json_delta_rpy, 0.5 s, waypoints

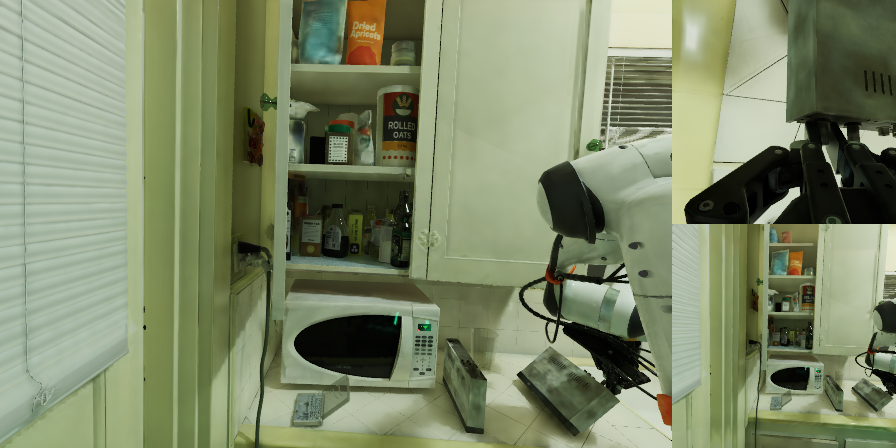R 347 -466 127, 15 -27 -95, 96 -20 21, 12. Camera -94 486 553, 92 -39 -6, -39 -92 4

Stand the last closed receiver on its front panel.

{"arm": {"position": {"x": 12.0, "y": 20.3, "z": 22.1}, "rotation": {"roll": -9.7, "pitch": 4.0, "yaw": -1.2}, "grip": 0.00}}
